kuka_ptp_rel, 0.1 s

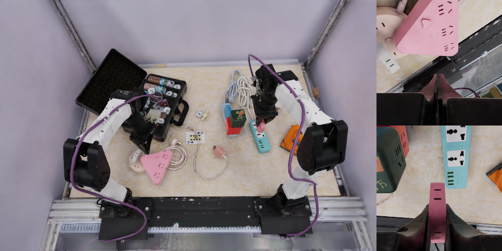R joints 13 98 86 -70 0 8, 304 -234 153, 13 4 -99, 8 -100 -3, 16. L joints -15 89 73 -80 18 16, 193 211 150, -19 -28 -94, -46 -82 34, 0. Camera -173 22 982, 49 3 -87, 0 -100 -4

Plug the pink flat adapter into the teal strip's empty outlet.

R: PTP_REL {A1 -1.28, A2 2.02, A3 2.20, A4 -0.21, A5 0.18, A6 -2.09}
R: GRIP(0.0)
